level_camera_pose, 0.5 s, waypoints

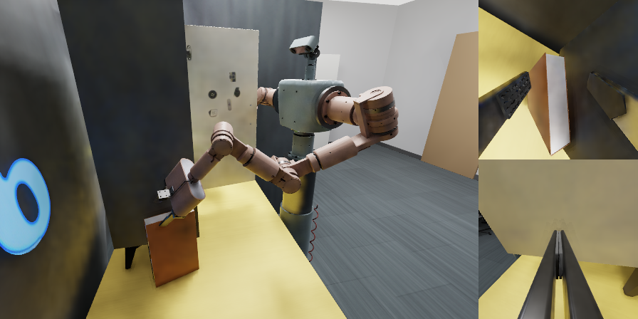R -76 491 1243, 50 21 -84, -86 1 -51, 0. L -255 422 659, -65 74 18, -39 -52 76, 80. Camera 722, 0 34 94, 100 0 0
R481623561550521416414501449000 L436605415435574518461448576080

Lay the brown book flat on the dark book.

L431618415436575517461449577081
